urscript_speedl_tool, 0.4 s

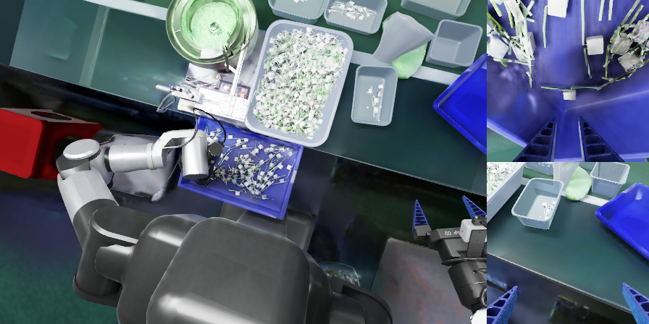R 366 788 -102, -9 60 80, 99 -2 13, 103. L -319 1009 -59, -25 94 -23, 72 2 -70, 24. Camera 1000, -15 99 -1, 99 15 0

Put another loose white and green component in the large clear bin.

speedl(in_tool([0.000, 0.000, 0.000, 0.00, 0.00, 0.00]), a=5) # right
rq_move(0) # right
speedl(in_tool([0.008, 0.003, 0.036, 0.03, -0.04, 0.00]), a=5) # left
rq_move(198) # left
